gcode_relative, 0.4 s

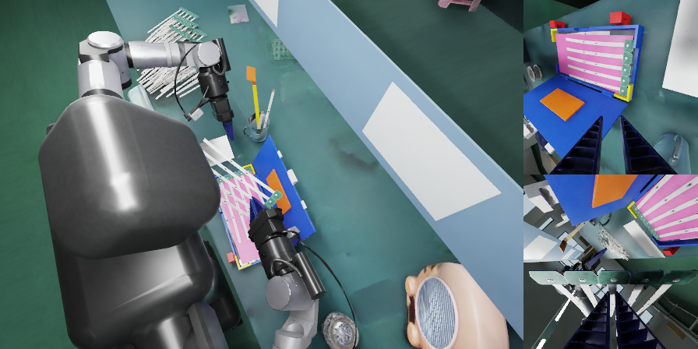R 236 42 245, 16 92 -36, -69 -16 -71, 9. L 279 313 182, -11 -60 -79, 1 80 -61, 24. Camera 142 -192 969, 19 37 -91, 89 -46 0

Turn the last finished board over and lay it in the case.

T1 G91 G1 X-6.3 Y-14.3 Z-32.1 A-6.3 B7.8 C-5.7 S0.0
T2 G91 G1 X7.3 Y22.3 Z-42.7 A11.8 B-1.8 C-1.4 S24.4
